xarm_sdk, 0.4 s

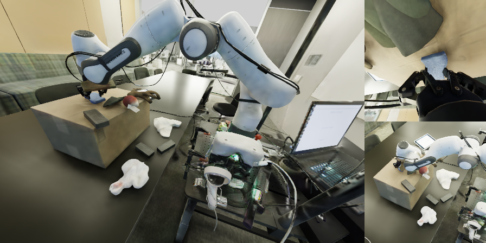R 838 78 275, 36 -20 -91, 45 89 -2, 51. Camera 196 563 595, 17 -83 -53, -95 -29 15
arm.set_servo_cartesian([838.3, 78.0, 275.3, -178.4, 24.1, 154.2])
arm.set_gripper_position(491)

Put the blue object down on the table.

arm.set_servo_cartesian([841.4, 82.7, 273.1, -179.7, 23.8, 153.6])
arm.set_gripper_position(111)
